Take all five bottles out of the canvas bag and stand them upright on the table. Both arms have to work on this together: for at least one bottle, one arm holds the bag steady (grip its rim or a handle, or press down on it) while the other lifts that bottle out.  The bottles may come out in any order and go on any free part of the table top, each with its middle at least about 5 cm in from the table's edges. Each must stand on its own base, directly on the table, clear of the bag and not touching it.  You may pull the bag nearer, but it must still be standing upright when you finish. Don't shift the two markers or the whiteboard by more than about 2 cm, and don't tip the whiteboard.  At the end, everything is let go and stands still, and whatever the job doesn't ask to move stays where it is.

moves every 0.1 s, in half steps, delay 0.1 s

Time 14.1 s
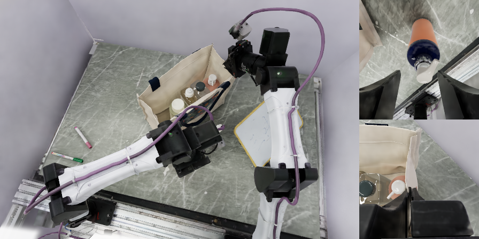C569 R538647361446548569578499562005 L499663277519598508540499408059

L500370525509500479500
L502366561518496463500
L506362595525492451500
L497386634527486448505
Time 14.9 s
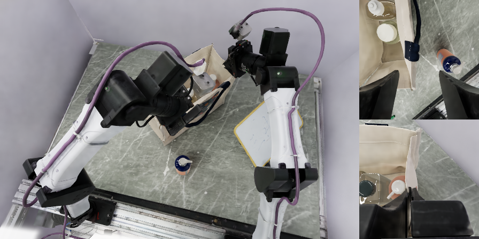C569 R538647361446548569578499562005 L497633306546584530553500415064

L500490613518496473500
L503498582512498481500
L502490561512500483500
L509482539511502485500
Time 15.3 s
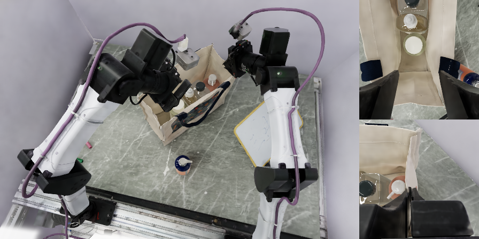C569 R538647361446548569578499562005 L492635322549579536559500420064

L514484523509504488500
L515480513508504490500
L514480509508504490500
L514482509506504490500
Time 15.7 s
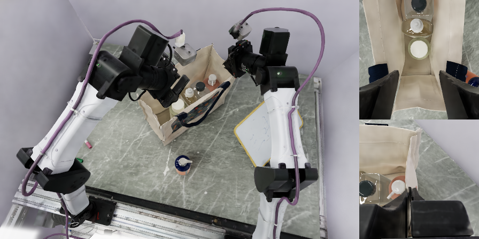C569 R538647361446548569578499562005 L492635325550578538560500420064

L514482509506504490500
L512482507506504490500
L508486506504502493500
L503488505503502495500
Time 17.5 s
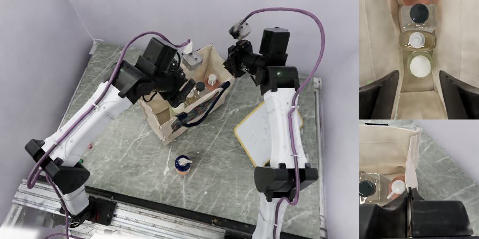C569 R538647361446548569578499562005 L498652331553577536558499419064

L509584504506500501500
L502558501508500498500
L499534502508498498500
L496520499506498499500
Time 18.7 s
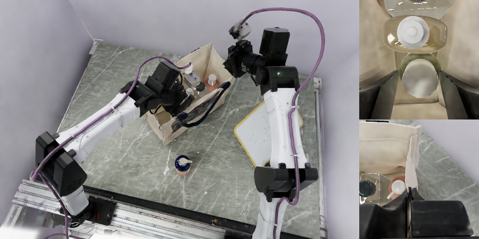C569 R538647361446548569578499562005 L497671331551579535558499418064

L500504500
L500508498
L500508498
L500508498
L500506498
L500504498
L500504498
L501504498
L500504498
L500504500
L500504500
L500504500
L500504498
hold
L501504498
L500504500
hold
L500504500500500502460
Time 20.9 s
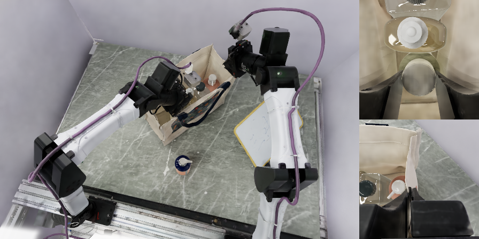C569 R538647361446548569578499562005 L498671330551579535557500418047

L499502502500498500460
L503478503503500495490
L507454504508502492490
L486406491506496492490
L464360478505492495490
L458302477511488487490
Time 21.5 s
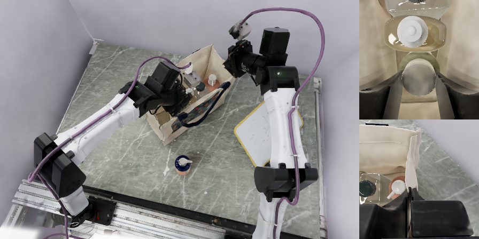C569 R538647361446548569578499562005 L497671330550579535558500418047

L466248486523484474490
L482212494537484456490
L491200496545484446490
L491210490543484438490
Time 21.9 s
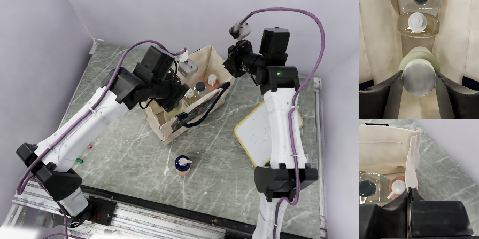C569 R538647361446548569578499562005 L493648327550578539561500421047

L492224485538486434490
L483234490534484428490
L473234492533484422490
L443236509547480429490
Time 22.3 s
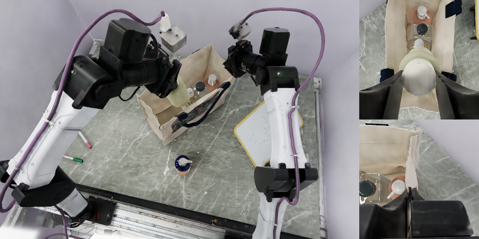C569 R538647361446548569578499562005 L492618327561560552567497426047

L415234524559478439490
L384268550569472461490
L364294569575468480490
L362368584562464500490
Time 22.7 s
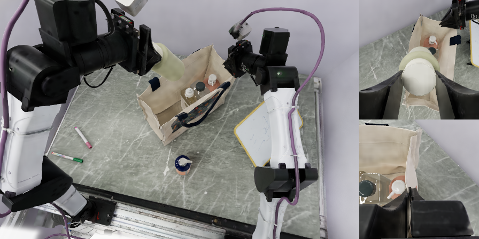C569 R538647361446548569578499562005 L480596334562541567575495434047

L368424593548462511490
L392480589528466512490
L413516584512468509490
L435536573503472503490
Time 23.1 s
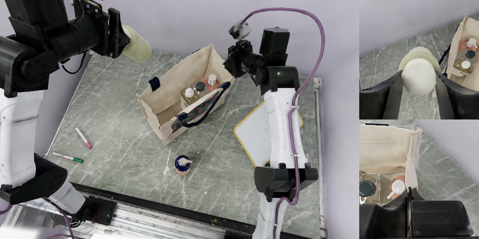C569 R538647361446548569578499562005 L462597346545542579585507448047

L450542567500476498490
L462560565496476493490
L469578567492476492490
L475586568493476489490
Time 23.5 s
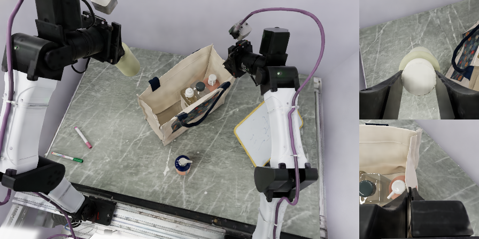C569 R538647361446548569578499562005 L451620352529562573591507458047

L481584568497476486490
L487576567505478486490
L491570568511482487490
L498554562520486487490
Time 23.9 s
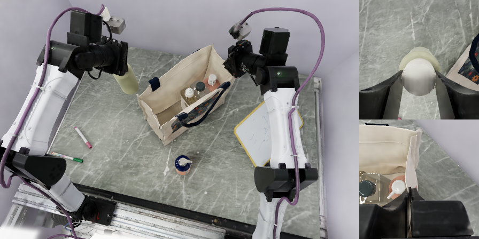C569 R538647361446548569578499562005 L447646356521576562594502466047

L504540559526490488490
L506520552528492487490
L505502548530494487490
L505480546530494487490
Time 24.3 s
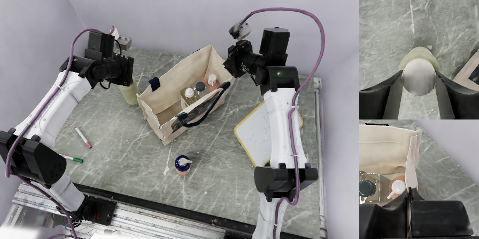C569 R538647361446548569578499562005 L446666356518580557595501468047

L504472544530494487490
L503462538526494490490
L502462536524494490490
L500466527519496491490
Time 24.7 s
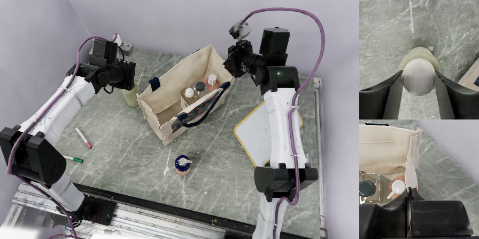C569 R538647361446548569578499562005 L446671357518580557595501469047

L498476519513496493490
L496490509507496494490
L494504501501494496490
L494502501501494496490
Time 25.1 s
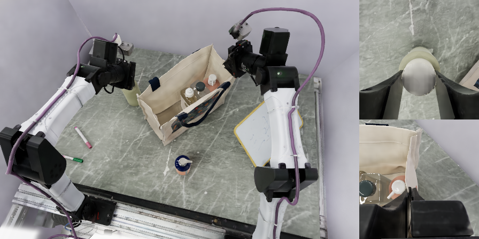C569 R538647361446548569578499562005 L446672357519579558595501469047

L494502501
L494502501
L494502501
L494502501
L494502501
L494502501
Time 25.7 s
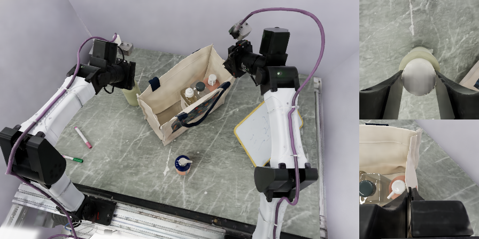C569 R538647361446548569578499562005 L446672357519579559595500470047

L496502501
L496502501
L496502501
hold
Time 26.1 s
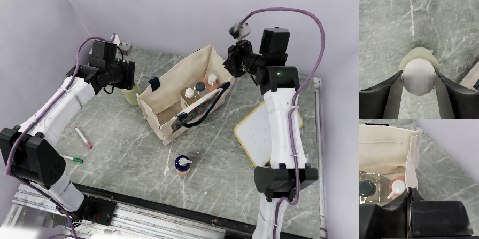C569 R538647361446548569578499562005 L445672357519578559596499471047

L498502500498500500519
L498502500498500500519
L498502500498500500518
hold
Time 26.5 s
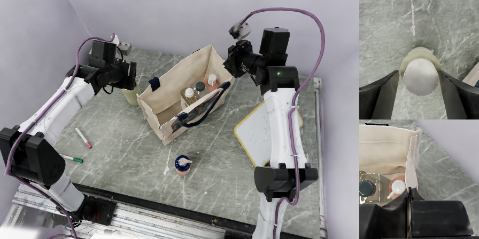C569 R538647361446548569578499562005 L445672357518578559596499471063

hold
L506500499
L506500499
L499488480491502504500
L493472461481502507500
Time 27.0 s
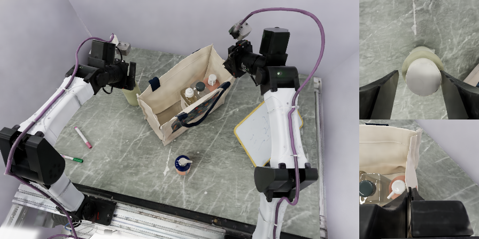C569 R538647361446548569578499562005 L444672358518579559596499472065

L497422468486502503500
L505378485496504499500
L530346497510510491500
L549336501519514485500
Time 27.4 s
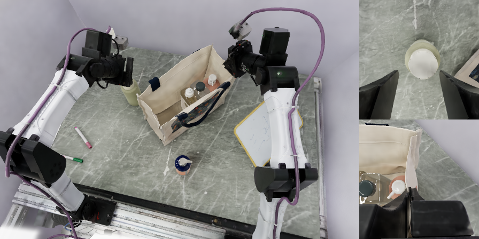C569 R538647361446548569578499562005 L444660356517581556596499472065

L586352488523526482495
L614370479524536480495
L642404464523546482494
L656428457522554487500
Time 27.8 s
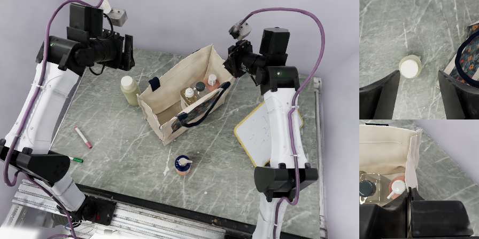C569 R538647361446548569578499562005 L455636357530570565593496462060

L665454449520558491495
L669462450525560492500
L659472450527556492500
L649478452526552490500
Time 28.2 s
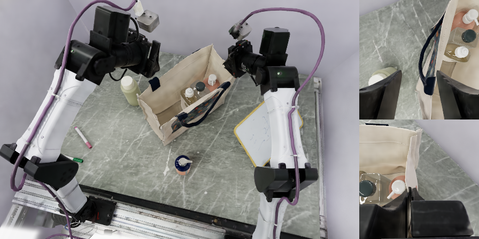C569 R538647361446548569578499562005 L479631347549564559579495439055

L626492458522544491500
L606494461519538491500
L581494470517530492500
L562492477513524495500
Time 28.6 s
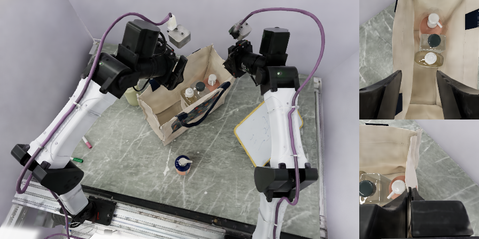C569 R538647361446548569578499562005 L498633339561561551565498424055

L540492488511516495500
L525488494509512496500
L518488500509510496500
L515488501509508496500
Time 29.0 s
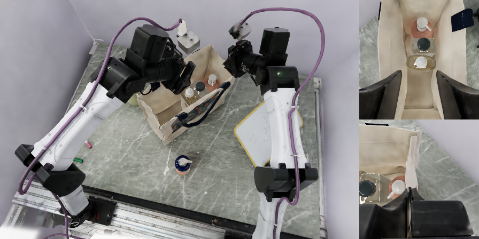C569 R538647361446548569578499562005 L502634337564559549561499421055

L515490501507508496500
L515490501507508496500
L512488499507506496500
L510490500505506497500
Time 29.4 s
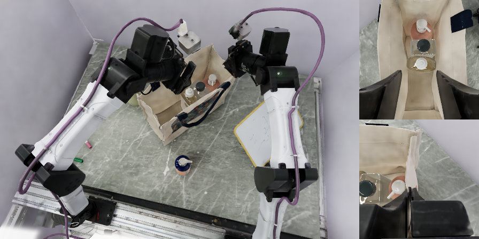C569 R538647361446548569578499562005 L503633337565558548560500420055

L508494498
L503492497
L500494498
L498496499
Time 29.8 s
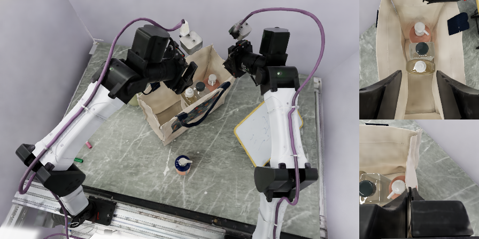C569 R538647361446548569578499562005 L504633337567557548558500418055

L498496499
L498496500
L498496500
L498496500
L498496500
L498496499
L498496500
L498496500
L498496500
L500496500
L498496500
L498496499
L498496500
L518506516510496489500
L539514534518494481500
L545558535516496482500
L543586527513496487500
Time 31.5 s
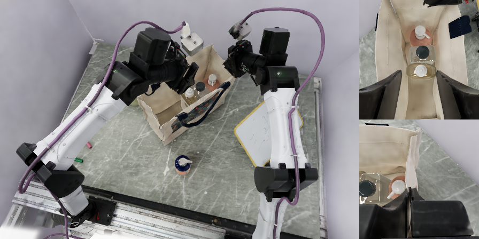C569 R538647361446548569578499562005 L506635339568554549558501418055

L525598517508496492500
L509596510505494495500
L502568508505494495500
L499548506505494495500
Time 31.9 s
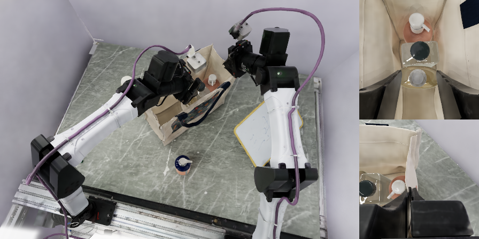C569 R538647361446548569578499562005 L509656340568555548557501418055

L499528506505494495500
L497524505503494495500
L495516503501494498500
L494510501500494498500
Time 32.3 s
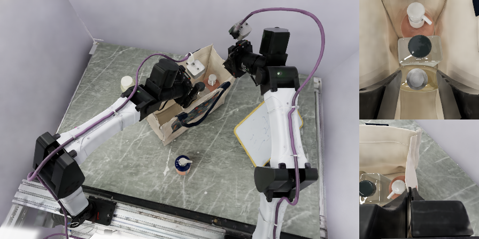C569 R538647361446548569578499562005 L510662340569554548557501418055

L495504503501494498500
L494506501500494498500
L494506501
L492508500
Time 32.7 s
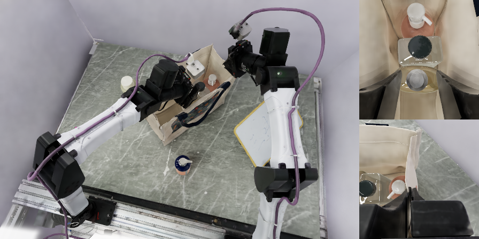C569 R538647361446548569578499562005 L510662340569553549557501418055

L492506500
L494500501
L496494501
L498492500
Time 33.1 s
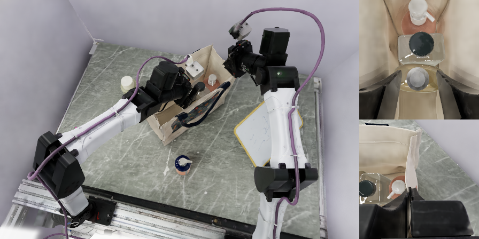C569 R538647361446548569578499562005 L509664340568554550559500419055

L498492500
L500494500
L500496500
hold
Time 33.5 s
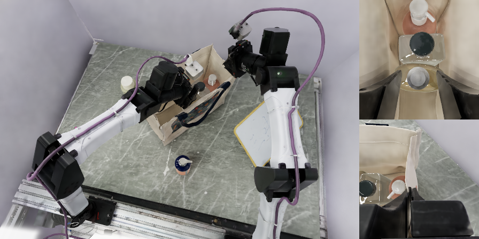C569 R538647361446548569578499562005 L509664340568554550559500420055

hold
hold
L502498500500500502460
L502498500500500502460
L500498500500500502460
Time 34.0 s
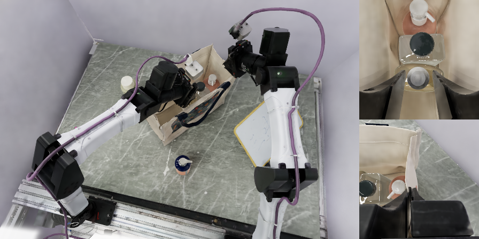C569 R538647361446548569578499562005 L509663340568553550560500420037

L500504498499500502471
L500504498499500502471
L500504498499500502471
L515460513514502489490
L531416526527504475490
L517392510524506478490
L503370493519508483490
L491314471523518482490
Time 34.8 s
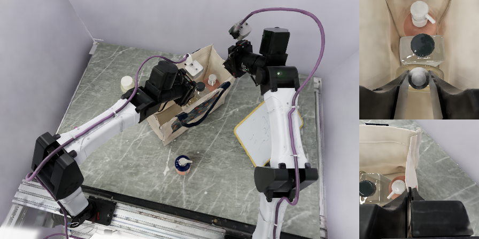C569 R538647361446548569578499562005 L509663340568553551560500420031

L483260453528528481490
L488202458544534469490
L496164466559538455490
L496166476564534448490
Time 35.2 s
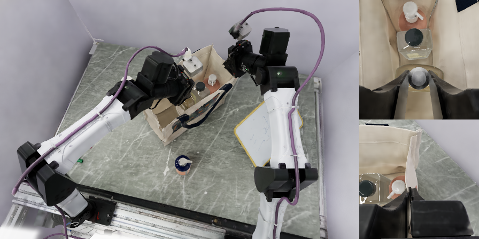C569 R538647361446548569578499562005 L505647334570556545553501415031

L492192475562532450490
L483224471551522453490
L476248467543516455490
L449262469528498454490
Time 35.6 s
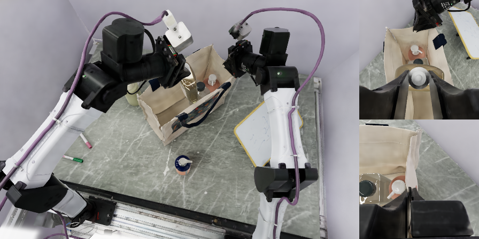C569 R538647361446548569578499562005 L503612332582535545545509411031

L428266472520482452490
L397276498524464455490
L374288524531452458490
L362330568540440470490
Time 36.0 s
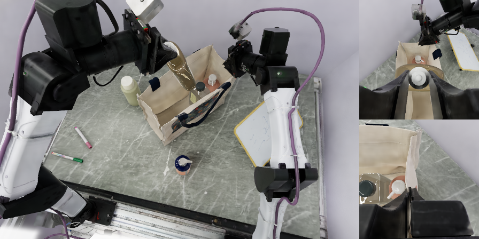C569 R538647361446548569578499562005 L493588328581523553554504416031

L357364600544434479490
L375412630543436490490
L393446647538440495490
L430488654528452497490
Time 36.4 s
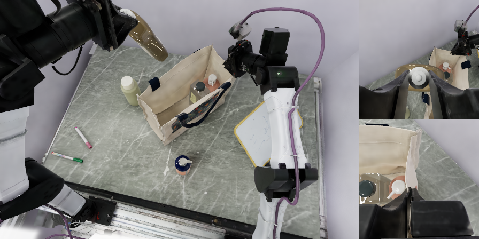C569 R538647361446548569578499562005 L471577339562516577577508436031

L456510652521460495490
L484526641519470491490
L503534635515478486490
L515542624514482482490
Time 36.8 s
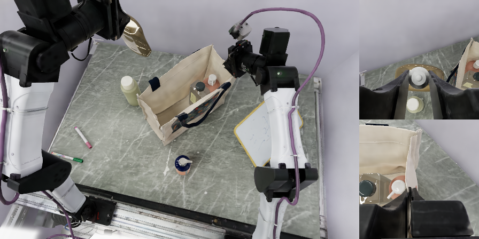C569 R538647361446548569578499562005 L463595358543530585587510452031

L518544621516484480490
L520548612517486477490
L522548610519486477490
L522546604524488478490
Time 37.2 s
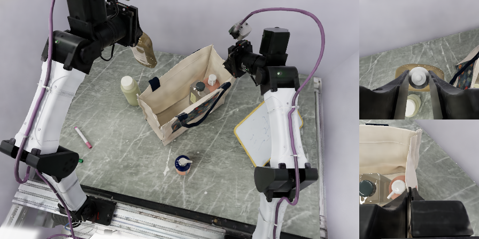C569 R538647361446548569578499562005 L466619370538543582590504456031

L524544601526490479490
L520532586530492480490
L516520574535494482490
L510502561537496481490
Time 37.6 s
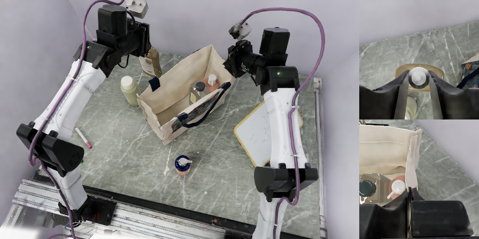C569 R538647361446548569578499562005 L468642377535551579591500459031

L507484556539496483490
L506460552541496482490
L506444552541496482490
L506432550541496482490
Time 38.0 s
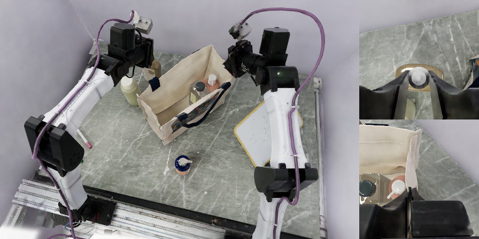C569 R538647361446548569578499562005 L468658377534554577592500460031

L505428548539496483490
L505432546535496483490
L504436542532496486490
L500454535524496488490
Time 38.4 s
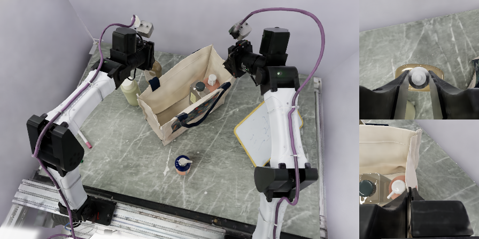C569 R538647361446548569578499562005 L469661378534554577592500460031

L499476529517496492490
L495502522509496496490
L494522518501496498490
L497514521
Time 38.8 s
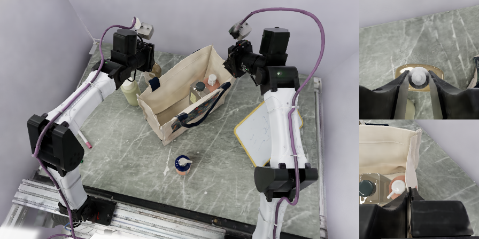C569 R538647361446548569578499562005 L468663377533556576592500460031

L497506523505496497490
L497506523505496497490
L497506523505496497490
L496506526505496497490
L498506525505496497490
L497506523505496497490
L497506521505498497490
